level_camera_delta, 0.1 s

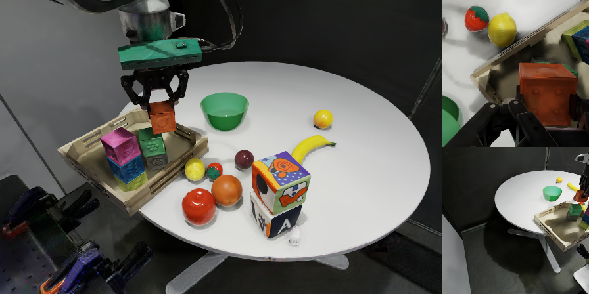R -147 310 495, -4 100 -1, -94 -4 -33, 49. Camera 487, -2 65 76, 100 3 0

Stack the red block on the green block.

R478503505501506495459
